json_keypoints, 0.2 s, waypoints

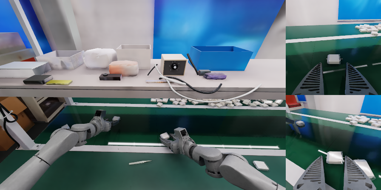R 530 -120 20, 74 34 -57, 42 -91 0, 67. L 653 254 46, 80 -17 -58, -20 -98 1, 71. Base. Camera 50 24 658, 84 1 -54, 0 -100 -1
{"right": {"points": [441.0, -161.6, 88.6, 511.8, -81.0, 19.6, 548.3, -159.5, 19.6]}, "left": {"points": [556.7, 273.7, 115.4, 643.8, 209.0, 46.9, 661.8, 298.2, 45.9]}, "base": [0.0, 0.0, 0.000]}

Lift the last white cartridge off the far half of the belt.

{"right": {"points": [441.1, -161.3, 88.6, 511.4, -80.1, 19.4, 548.4, -159.7, 19.3]}, "left": {"points": [557.6, 274.5, 115.6, 644.5, 209.2, 47.1, 662.8, 299.7, 46.1]}, "base": [-0.1, 0.1, 0.000]}
